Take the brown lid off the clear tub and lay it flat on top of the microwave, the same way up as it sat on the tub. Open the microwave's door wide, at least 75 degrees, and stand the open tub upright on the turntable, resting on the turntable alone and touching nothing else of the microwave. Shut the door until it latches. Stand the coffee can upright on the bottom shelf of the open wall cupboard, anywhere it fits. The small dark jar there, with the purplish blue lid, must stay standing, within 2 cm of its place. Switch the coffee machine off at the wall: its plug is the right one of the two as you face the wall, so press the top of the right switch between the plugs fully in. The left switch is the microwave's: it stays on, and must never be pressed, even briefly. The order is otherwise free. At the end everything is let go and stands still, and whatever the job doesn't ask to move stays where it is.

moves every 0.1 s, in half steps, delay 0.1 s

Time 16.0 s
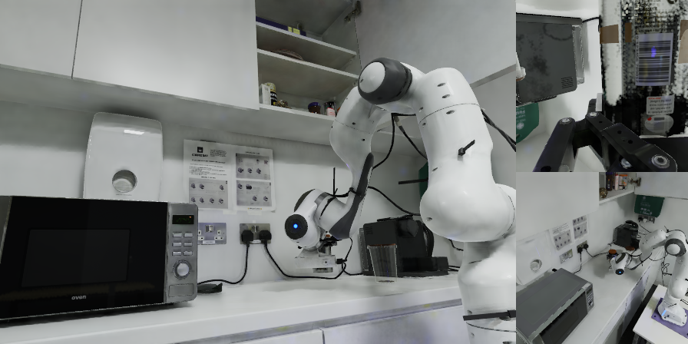C485 R561496546538513591408500539073e588409414

hold
hold
hold
hold
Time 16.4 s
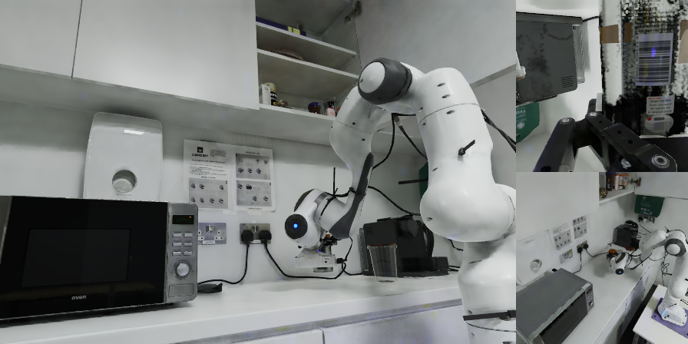C485 R561495546539513591408500539073e588409414

hold
R501500502e498500501
R508494504500504500490e501500502
R515486507497508500490e503498498
R525474511494512499490e508496494
R533462515491514502490e513494491
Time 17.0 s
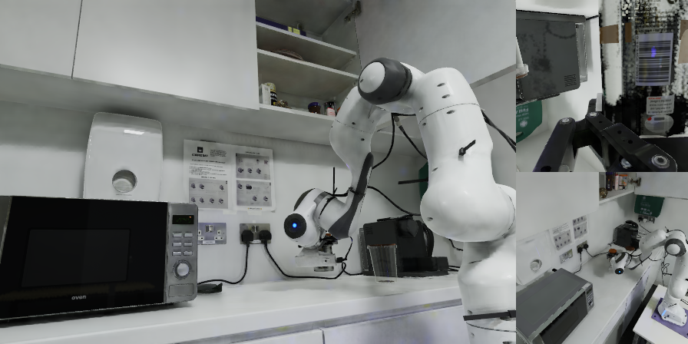C485 R562494547541513590409501541073e588409414

R546448518488518501490e518492484
R555436517487520502490e523490478
R559426516484520505490e527488473
R561418515480520507490e529488469
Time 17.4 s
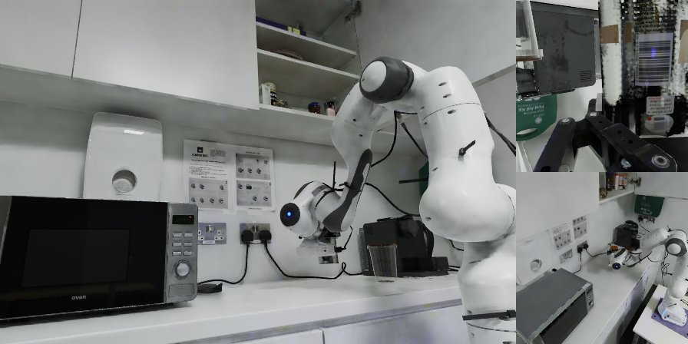C485 R567489549549516585413503550073e589409413

R561412515478518511490e530488463
R559404513476514515490e530488460
R557396513476510518490e528488457
R554386513476508518490e524490455
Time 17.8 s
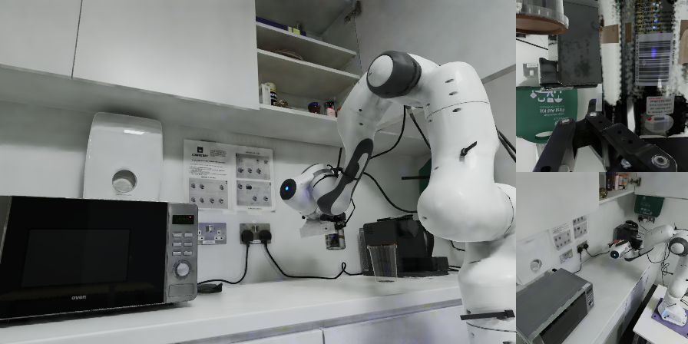C485 R578475551560528575421506561073e593407408

R547376510477504519490e520490453
R539366506481498521490e516492451
R531356505484492522490e512494449
R527346503488486521490e507494448
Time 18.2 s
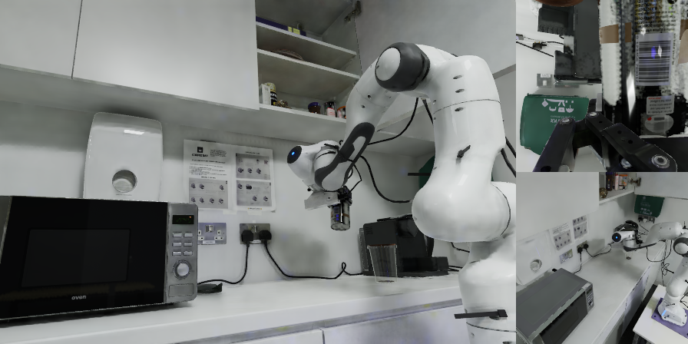C485 R586457551560544567424506564073e597406402

R522334499493482520490e501496447
R518324494497478520490e497498448
R512314489502474516490e492500449
R507306485508472514490e489500451
